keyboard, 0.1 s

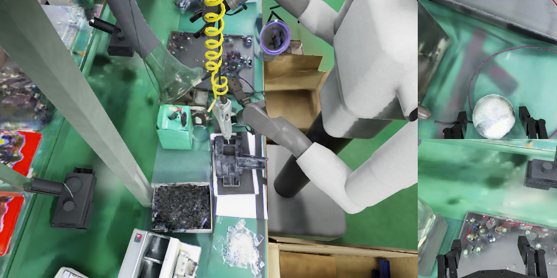R -46 672 784, -80 57 -17, -20 1 98, 72. L 91 890 546, -21 85 49, 93 1 38, 68. Camera 893, 0 89 46, 100 0 0

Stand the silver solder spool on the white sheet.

L> a1 w1 x1
